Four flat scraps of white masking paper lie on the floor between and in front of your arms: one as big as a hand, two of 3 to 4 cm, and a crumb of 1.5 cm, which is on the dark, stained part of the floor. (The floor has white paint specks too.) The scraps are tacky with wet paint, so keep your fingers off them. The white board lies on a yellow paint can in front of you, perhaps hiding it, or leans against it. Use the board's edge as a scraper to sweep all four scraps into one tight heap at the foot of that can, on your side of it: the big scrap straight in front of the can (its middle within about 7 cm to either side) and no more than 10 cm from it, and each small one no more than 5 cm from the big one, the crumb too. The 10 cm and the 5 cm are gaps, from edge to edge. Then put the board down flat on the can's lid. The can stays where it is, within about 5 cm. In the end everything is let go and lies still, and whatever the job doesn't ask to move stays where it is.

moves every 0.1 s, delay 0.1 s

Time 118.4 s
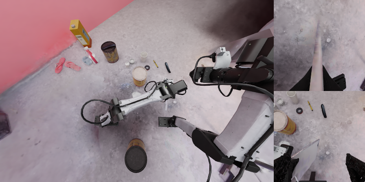C573 R581591302504583556600495499093 L559643290544587519589459479010

L576531493494517475491
L568529490495515478491
L552517490497511482491
L541507490499509484491
L530495492500508486491
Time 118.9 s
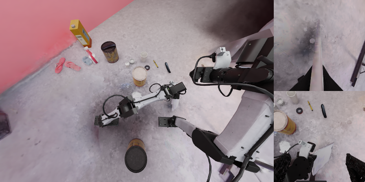C573 R581591302504583556600495499093 L579661290560580508578444474010

L524489492500507487491
L520489490499507489491
L517491490499507491491
L515493489499507492491
L514494489499507493491
